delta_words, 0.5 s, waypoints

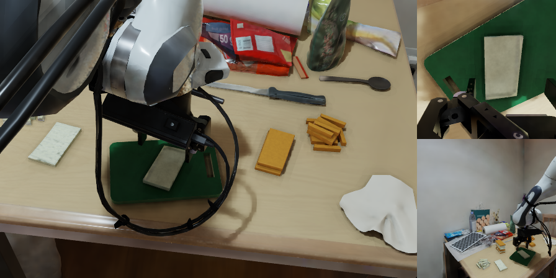R -22 693 576, -1 100 2, -93 -1 36, 82. Camera 743, 6 75 66, 100 -8 0

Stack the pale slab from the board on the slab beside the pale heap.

R right 1 up 14 near 7 tipnear 1
